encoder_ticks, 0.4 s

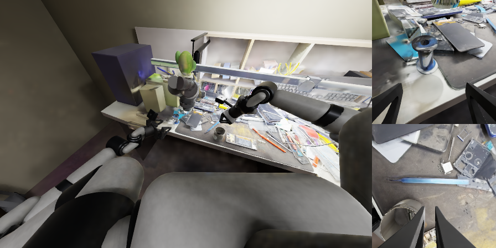R joints -37 63 -38 -129 67 65 3, 470 -145 91, 33 29 -90, 71 -71 3, 12. L joints 34 67 21 -141 48 13 -22, 465 168 55, 68 -66 -32, -70 -71 0, 73. Torso joints 697. Base. Camera 63 58 489, 69 -1 -72, 0 -100 2
1622,2764,1619,579,2806,2792,2082,12,2430,2812,2286,440,2596,2201,1801,73,697,0,0,2048

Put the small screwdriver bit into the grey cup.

1641,2640,1619,703,2809,2779,2161,11,2430,2812,2286,440,2596,2201,1801,74,697,0,0,2048
